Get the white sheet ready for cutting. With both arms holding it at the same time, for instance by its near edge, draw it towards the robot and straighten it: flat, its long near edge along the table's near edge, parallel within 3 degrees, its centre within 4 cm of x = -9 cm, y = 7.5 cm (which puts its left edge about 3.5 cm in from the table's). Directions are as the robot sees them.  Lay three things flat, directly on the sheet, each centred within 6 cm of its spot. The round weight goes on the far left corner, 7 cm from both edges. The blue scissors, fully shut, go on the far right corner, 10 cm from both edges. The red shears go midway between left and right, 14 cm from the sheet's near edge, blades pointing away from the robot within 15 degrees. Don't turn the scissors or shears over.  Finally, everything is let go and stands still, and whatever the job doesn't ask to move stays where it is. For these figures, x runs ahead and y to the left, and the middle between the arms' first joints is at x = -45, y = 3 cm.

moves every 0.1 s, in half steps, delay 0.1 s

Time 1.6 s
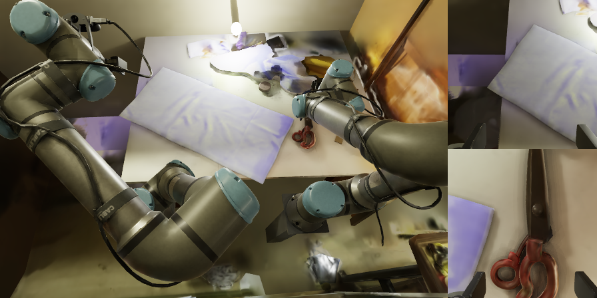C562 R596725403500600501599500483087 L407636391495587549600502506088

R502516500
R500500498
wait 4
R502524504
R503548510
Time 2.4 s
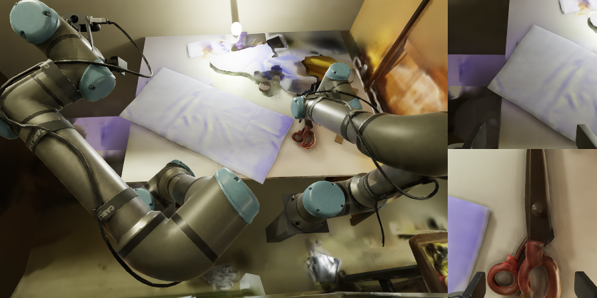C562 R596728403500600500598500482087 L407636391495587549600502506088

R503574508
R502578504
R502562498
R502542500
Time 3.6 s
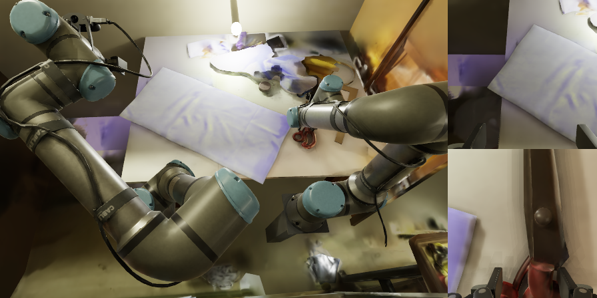C562 R596743404500600500598500482057 L407636391495587549600502506088

R500470502
R500460502
R500454502
R500456500
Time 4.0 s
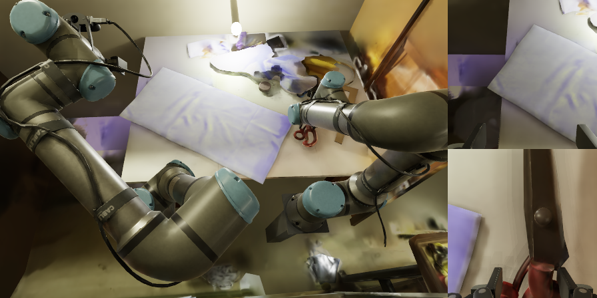C562 R596737404500600500598500482057 L407636391495587549600502506088

R500474502
R500488502
hold
hold
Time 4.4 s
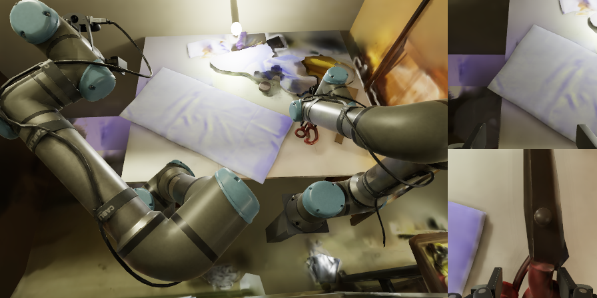C562 R596734404500600500598500482057 L407636391495587549600502506087

R480490502
R462480504
R416468506500502500490
R388464507500506500490
R356472506500508500490
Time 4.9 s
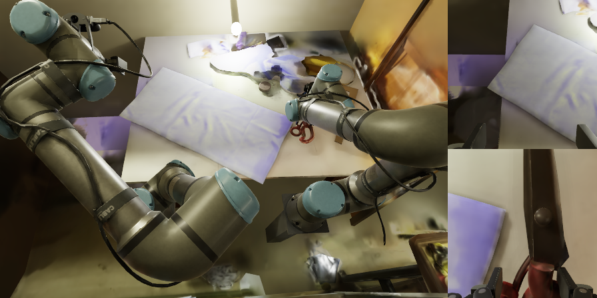C562 R584729405500600500598500481057 L407636391495587549600502506088

R350482507500508500490
R342494505500508500490
R342498505500510500490
R342502505500512500490
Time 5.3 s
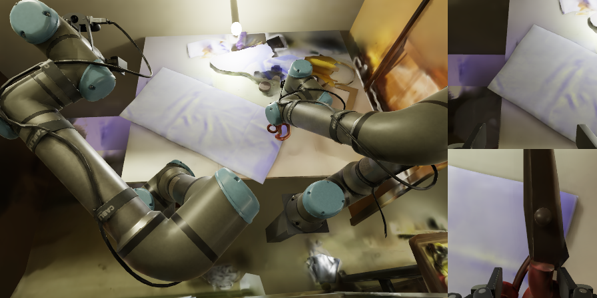C562 R559727406500600500597500476057 L407636391495587549600502506088

R342500507500512500490
R342500507500512500490
R342500505500510500490
R342502505500510500490
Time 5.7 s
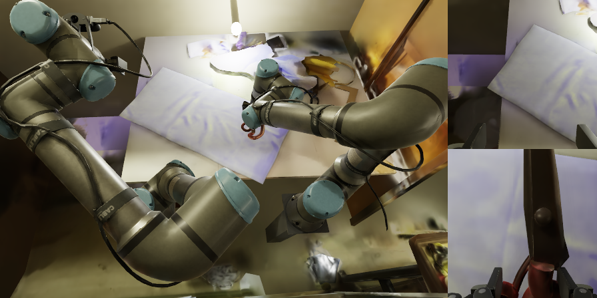C562 R531727407500600500595500469057 L407636391495587549600502506088

R342502505500510500490
R344502505500512500490
R344502505500510500490
R344502505500510500490
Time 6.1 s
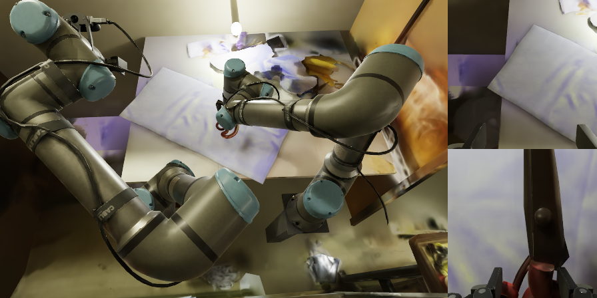C562 R502727408500600500593500463058 L407636391495587549600502506088

R344502505500508500490
R354522504500508500490
R364542505
R414564502
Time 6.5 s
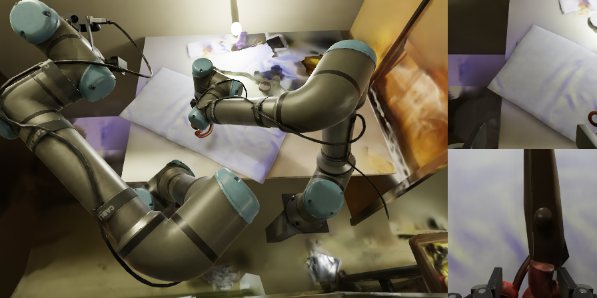C562 R474729409500600500591500458058 L407636391495587549600502506088

R454568502
R492558501
R496540500
R502520498
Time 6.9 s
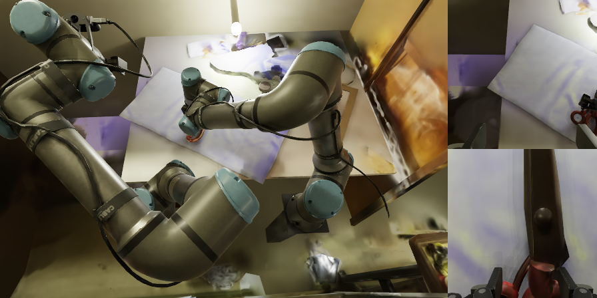C562 R466739409500600500591500458058 L407636391495587549600502506088

R502510498
R502504498500500498521
R500502500500500498521
R500502500500500500521
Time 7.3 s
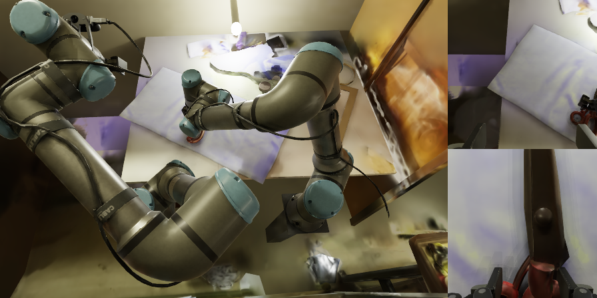C562 R466741409500600500591500458063 L407636391495587549600502506088

R500502500500500500515
hold
hold
hold
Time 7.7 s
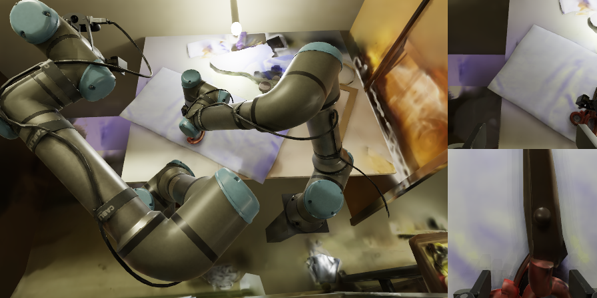C562 R466741409500600500591500458078 L407636391495587549600502506087

hold
R500482500 L517510508
R500464500 L532520519
R506424503 L568544538496500498500
R515398505 L587558552492500499500
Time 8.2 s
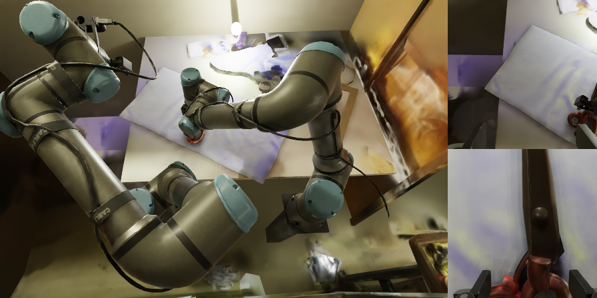C562 R466737409501600500591499458078 L411639393495587549600502506087

R556400517500498502483 L611572564490500499500
R591420525500496502483 L615574567490498499500
R624458534500496500484 L619578567490498499500
R632482533500496500500 L619576567488498499500
